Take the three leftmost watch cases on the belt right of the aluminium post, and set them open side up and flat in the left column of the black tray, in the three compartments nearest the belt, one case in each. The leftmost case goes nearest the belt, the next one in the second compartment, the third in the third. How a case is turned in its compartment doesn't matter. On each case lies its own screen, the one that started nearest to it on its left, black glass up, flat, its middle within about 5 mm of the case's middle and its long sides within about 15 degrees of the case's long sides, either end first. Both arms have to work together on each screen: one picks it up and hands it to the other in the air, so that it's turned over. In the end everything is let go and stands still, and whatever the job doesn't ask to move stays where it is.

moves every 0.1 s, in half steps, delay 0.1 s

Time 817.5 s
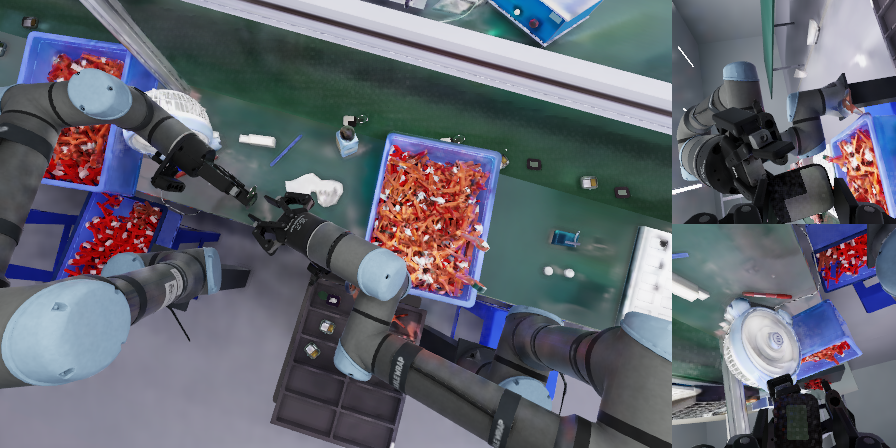C581 R455670284425548545441482421048 L452670286577514438499598520048

R487506514
R489504514
R493504510502502499500
R492504509
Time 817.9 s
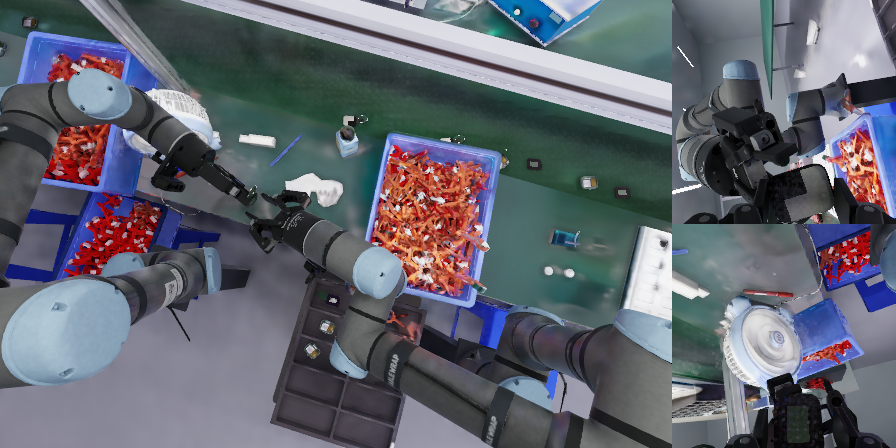C581 R453670285425548546440482422048 L452670286577514438499598520048

R494506508
R493506506
R493506506
R493506506
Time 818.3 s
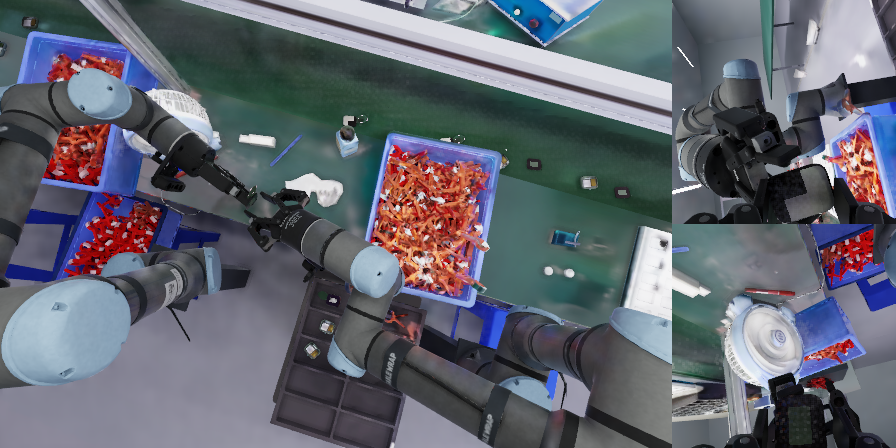C581 R453671285425548547440483422048 L452670286577514438499598520048

R493506506
R493506506
R493506506
R493506506
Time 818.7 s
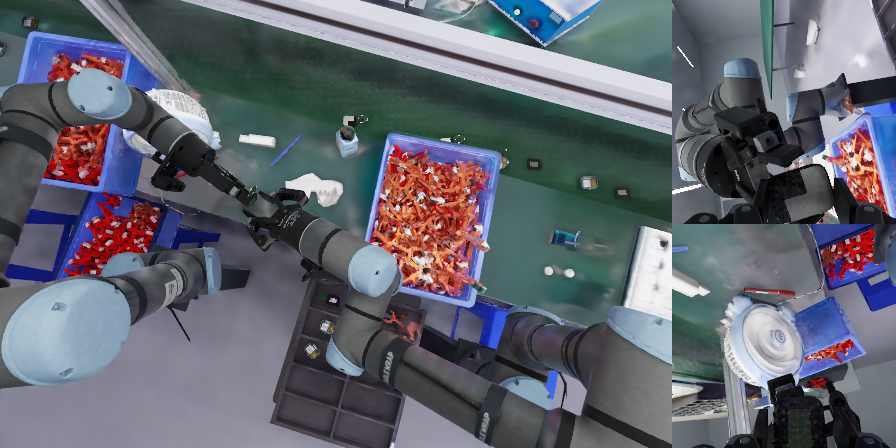C581 R452671286425548547440483422048 L452670286577514438499598520048

R493506506
R493506506
R493508506
R495506506
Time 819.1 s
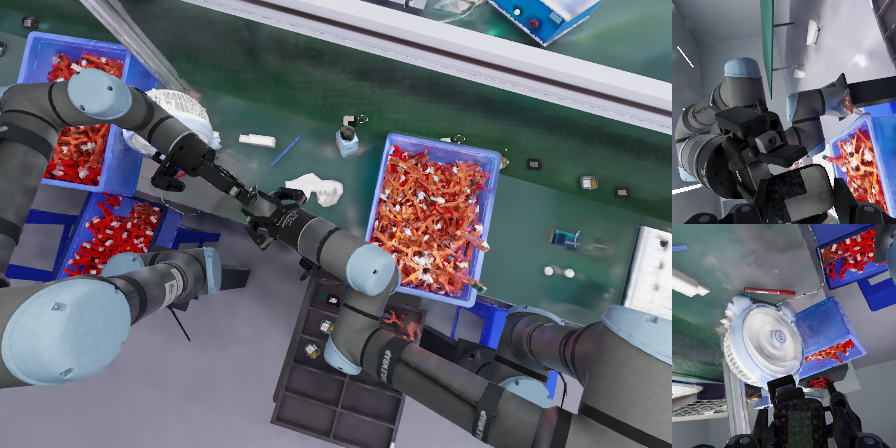C581 R451671286425548547440483422048 L452670286577514438499598520048

R495506504
R497504503
R499504502
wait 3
R499502502500500500460
